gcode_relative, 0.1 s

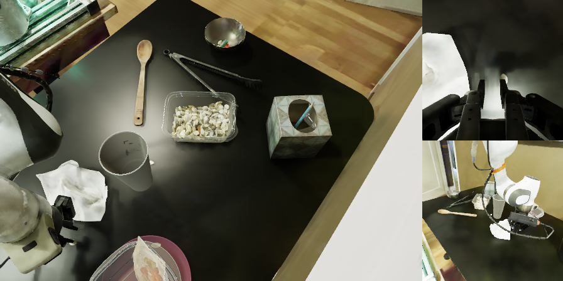R 559 -230 20, -2 2 -100, 51 -86 -3, 25. Camera 877 -109 723, -30 34 -89, 75 66 0

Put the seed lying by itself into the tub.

G91 G1 X0.0 Y0.0 Z0.0 A0.0 B0.0 C0.0 S24.3
